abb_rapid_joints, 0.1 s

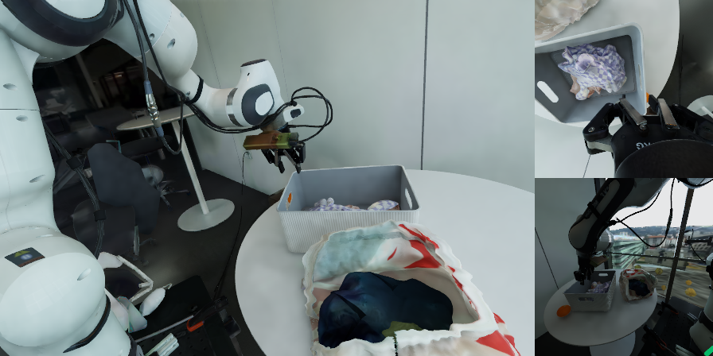R joints 30 12 -3 -120 2 147 -8, 565 297 230, 21 12 -97, -55 83 -2, 55. Camera 188 -392 556, 36 85 -40, 87 -46 -20
MoveAbsJ [30.0,12.3,-2.6,-120.1,1.5,147.0,-8.0], vmax, fine, tool0;
g_MoveTo 55.2;

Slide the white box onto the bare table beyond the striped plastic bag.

MoveAbsJ [28.5,12.4,-0.3,-120.6,5.5,147.9,-16.9], vmax, fine, tool0;
g_MoveTo 51.5;
